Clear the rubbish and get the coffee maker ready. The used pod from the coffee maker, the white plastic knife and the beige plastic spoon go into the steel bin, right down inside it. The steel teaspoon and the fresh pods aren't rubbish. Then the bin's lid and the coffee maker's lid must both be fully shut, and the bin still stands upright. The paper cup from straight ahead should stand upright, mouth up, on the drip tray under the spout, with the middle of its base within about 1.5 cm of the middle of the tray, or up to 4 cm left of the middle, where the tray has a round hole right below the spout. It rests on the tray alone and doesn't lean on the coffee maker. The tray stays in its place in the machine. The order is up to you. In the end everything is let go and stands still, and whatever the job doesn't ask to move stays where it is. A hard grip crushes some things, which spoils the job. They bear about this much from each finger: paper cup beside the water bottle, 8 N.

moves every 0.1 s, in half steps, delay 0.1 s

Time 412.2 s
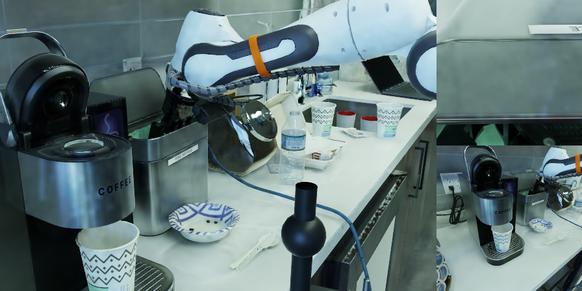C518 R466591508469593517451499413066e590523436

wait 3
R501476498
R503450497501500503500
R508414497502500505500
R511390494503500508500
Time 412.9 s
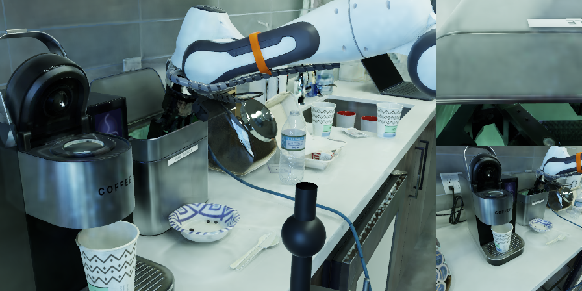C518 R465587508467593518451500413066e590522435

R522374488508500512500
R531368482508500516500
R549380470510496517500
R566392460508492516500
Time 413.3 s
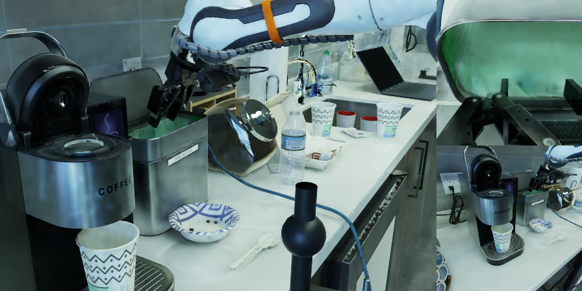C518 R466568508460589523451500413066e596510432

R589428441504474502494
R608456426499456487494
R620480407494436474489
R628492393488424465494
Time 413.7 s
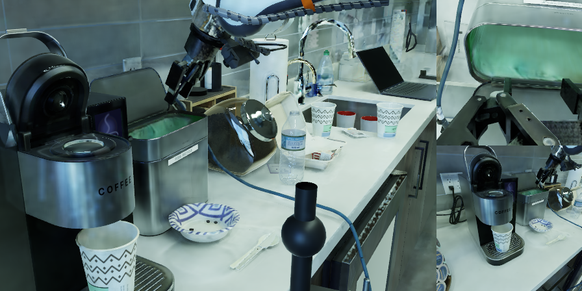C518 R476555502457587522460503408059e607495427

R619504384489418459491
R605510381491416458500
R577528376499418454500
R557544376505418452500
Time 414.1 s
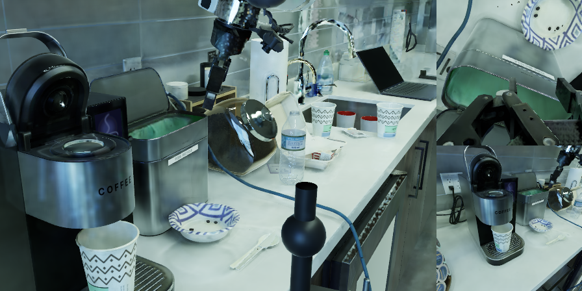C518 R494556487473596505497505400049e616487424

R540558380512420449500
R529566382515422448500
R522572388519424447500
R517576395519426449500
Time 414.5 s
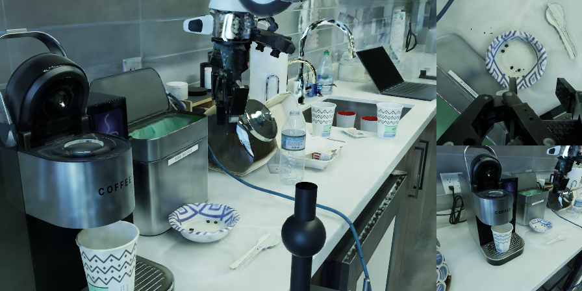C518 R502564469497600506536507407049e615486419

R513590404519434454500
R512600414519442460500
R511614427520454467500
R510624433520462473500
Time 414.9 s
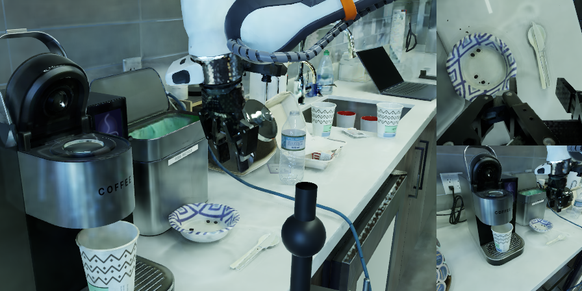C518 R506578453516596521564506424049e610488414

R505620446518472482500
R497614454517480490500
R492588467513486495500
R488564476510492497500
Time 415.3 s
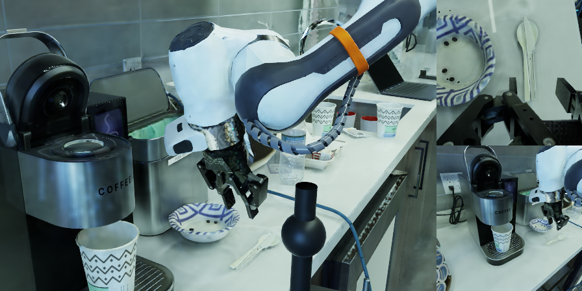C518 R509596444523591534576505435049e605491411

R484534487504496500500
R483516495
R480504501
R480502501
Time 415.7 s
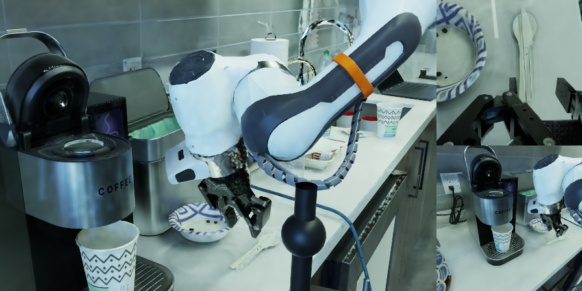C518 R510602441524590538577506437049e603492410

R480502501
R480502501
R482502501
R482502501
R487502501
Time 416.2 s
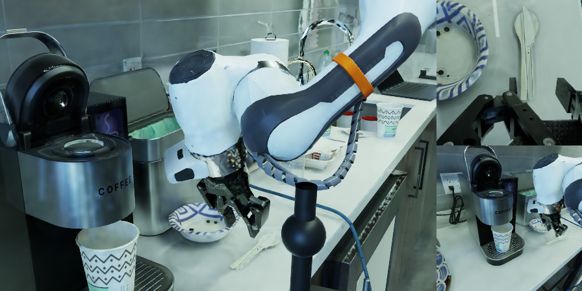C518 R509602441523590538578507437049e603493410

R489504500
R494504500
hold
hold
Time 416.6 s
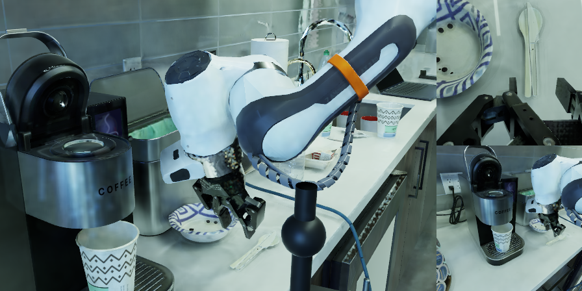C518 R507603441522590537577507437049e602494410

R504498500
R504496500
R504496500
R504496500
R506496500
R506496500
R504496500
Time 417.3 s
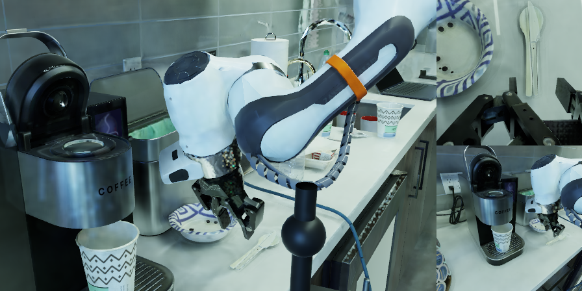C518 R507603441522590537577507437049e602494410

R504496500
R503496499
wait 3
R507518505501498498500
R510540508500498496500
R514564512499498491500
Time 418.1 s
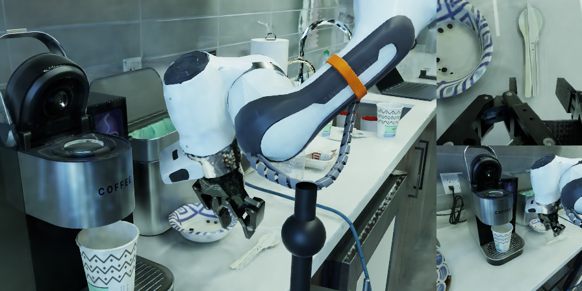C518 R507603442523590537578506437049e601494411

R515584515498498488500
R512584513497498490500
R504576510497498492500
R495560507
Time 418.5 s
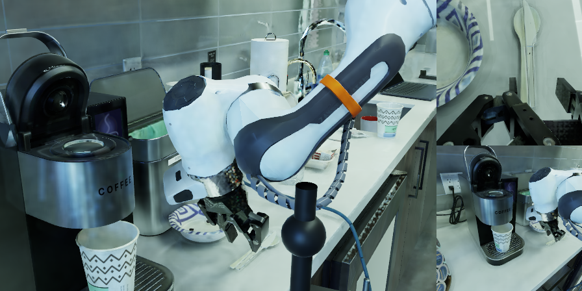C518 R511612443528588537578502437049e599497412

R487550505499498497500
R482538506
R481532505
R483526504
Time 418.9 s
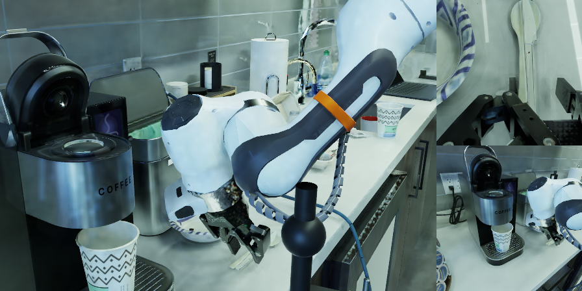C518 R512617443531588537578499437049e596500412

R483524504
R485526505
R485528505
R486526503498498504460
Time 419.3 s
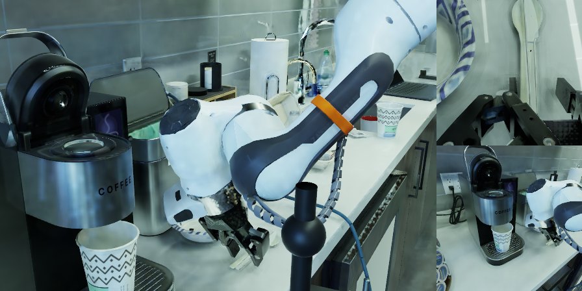C518 R512619443531588537578499437049e595501413

R483522504498498504460
R483520504500498504460
R483518504500498504462
R483518504500498504472
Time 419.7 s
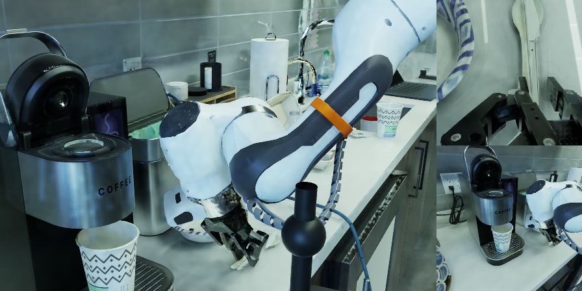C518 R512620443531588537578499437024e595501413

R488516504499500502480
R493516501499500502490
R496516500499500502491
R496516498499500502491
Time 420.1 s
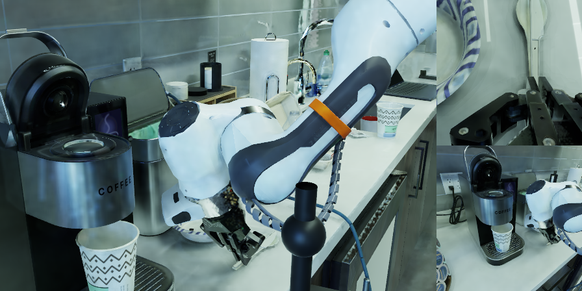C518 R510620444530588537578500438009e595502413

R496516498499500502491
R496516498
R497516497
R499516497
R499516497
R499516497
R499516497
R499516497
R499516497
R499516497
R499516497
R499516497
R499516497
R499494497
R499474497
R499448497497502503491
R501424498496506505491
R502382490485520515491
R507350483475536524491
R508312480465552538491
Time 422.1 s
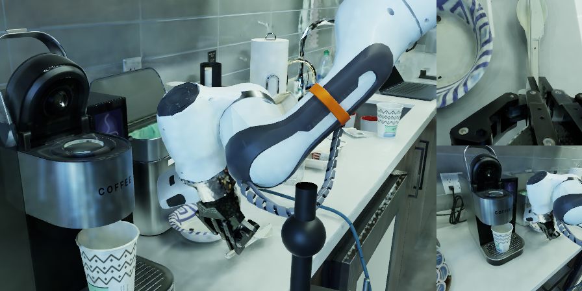C518 R507612444526591534575503434009e598498413

R512286477459562546491
R508284486461566553491
R505296493463566558491
R493322517472566564491
